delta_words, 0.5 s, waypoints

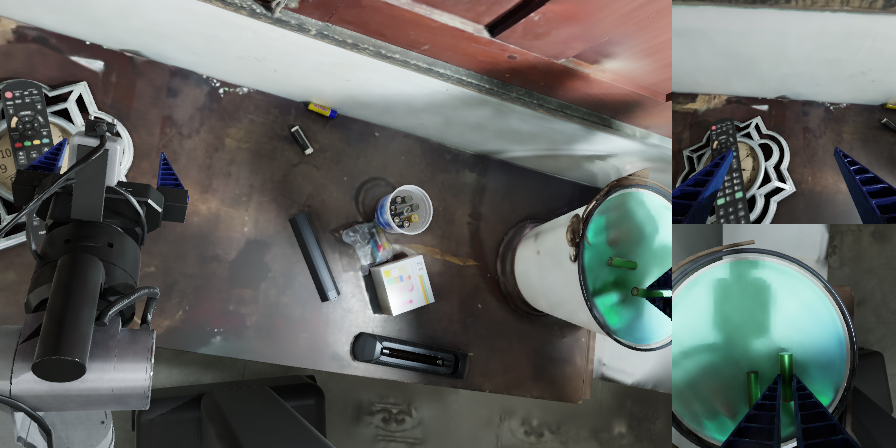R 698 592 -27, 34 94 -5, -15 0 -99, 13. L -36 665 141, 7 60 80, 100 -1 -8, 103. Camera 866, 33 94 9, 94 -33 0

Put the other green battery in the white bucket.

R right 2 down 14 tipaway 0 close 13
